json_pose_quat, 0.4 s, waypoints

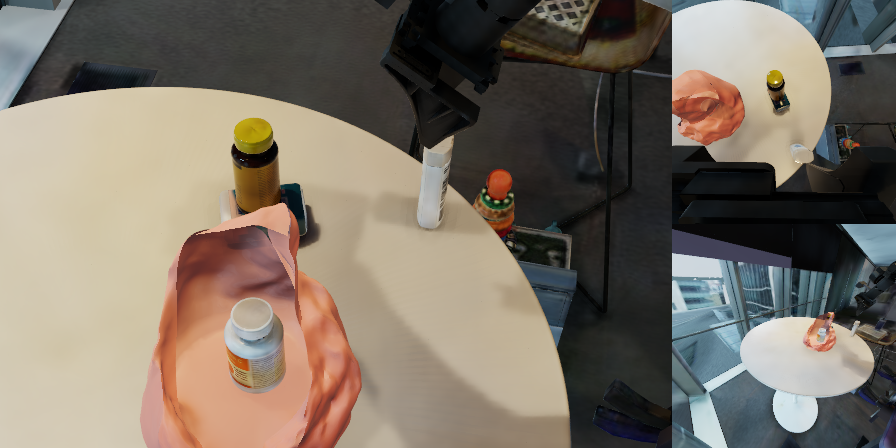R 423 -179 196, 54 6 -84, 14 -99 2, 73. Camera 240 508 818, 26 -62 -74, -92 -39 0
{"arm": {"position": [0.423, -0.179, 0.196], "rotation": [0.010, -0.957, -0.068, -0.281], "gripper": 0.073}}

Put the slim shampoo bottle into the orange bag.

{"arm": {"position": [0.399, -0.230, 0.206], "rotation": [0.026, -0.954, -0.093, -0.283], "gripper": 0.074}}
